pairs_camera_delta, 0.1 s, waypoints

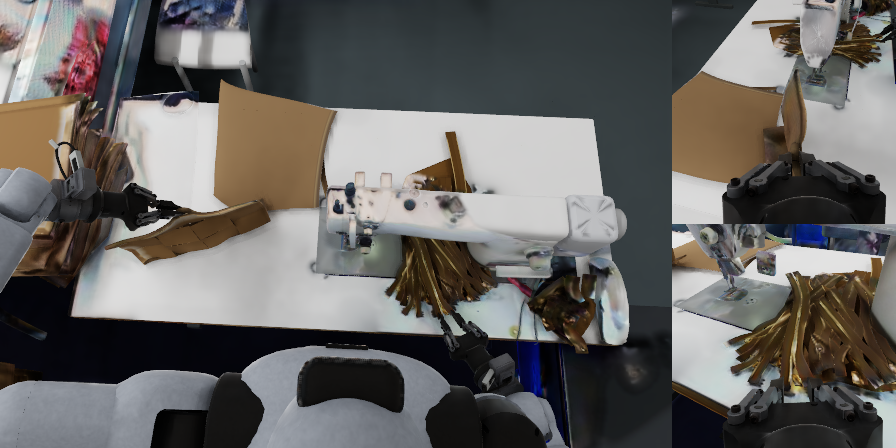R 254 209 1138, -33 -54 77, 92 -38 12, 25. L -323 -26 1019, 67 7 74, 24 92 -30, 10. Camera 1176, 0 -31 -95

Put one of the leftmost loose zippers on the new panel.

R: position x=-1 y=-1 z=+0 rotation rx=+0.5 ry=-0.4 rz=+0.1 grip=-25 | L: position x=+29 y=+47 z=+11 rotation rx=-0.4 ry=+3.6 rz=+10.5 grip=-10
